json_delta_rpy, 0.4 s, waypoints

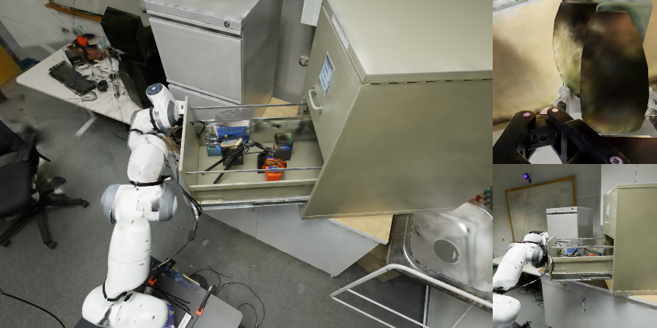R 735 361 115, 28 -1 -96, 22 98 5, 70. Camera 108 -355 1104, 50 28 -82, 50 -87 0

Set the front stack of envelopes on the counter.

{"arm": {"position": {"x": 2.3, "y": 1.3, "z": 2.7}, "rotation": {"roll": 0.5, "pitch": -0.3, "yaw": 0.1}}}
